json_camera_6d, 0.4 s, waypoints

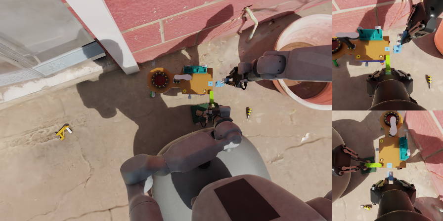R 287 -141 977, -27 5 96, 2 -100 5, 13. L 228 -38 1003, 0 -43 90, 100 0 0, 17. Camera 1142, 0 -5 -100
{"right": {"position": [0.287, -0.141, 0.977], "rotation": [-0.964, -0.031, -0.266, 0.017, -0.998, 0.055], "gripper": 0.013}, "left": {"position": [0.228, -0.038, 1.003], "rotation": [-0.006, -0.903, -0.430, 1.000, -0.005, -0.003], "gripper": 0.017}}

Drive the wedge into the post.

{"right": {"position": [0.277, -0.140, 0.977], "rotation": [-0.961, -0.032, -0.274, 0.018, -0.998, 0.055], "gripper": 0.000}, "left": {"position": [0.228, -0.038, 1.002], "rotation": [-0.005, -0.903, -0.431, 1.000, -0.004, -0.003], "gripper": 0.000}}
